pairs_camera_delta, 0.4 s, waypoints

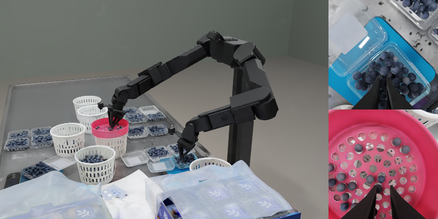R -270 77 1845, -32 93 20, -43 -33 84, 21. L 84 212 1663, -28 84 46, 47 -30 83, 10. Camera 858, 0 -94 -34

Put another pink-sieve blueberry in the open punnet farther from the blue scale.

R: position x=+1 y=+9 z=-2 rotation rx=-0.6 ry=+0.7 rz=-0.7 grip=+2 | L: position x=-2 y=+6 z=+2 rotation rx=-0.1 ry=-0.4 rz=-0.3 grip=-1
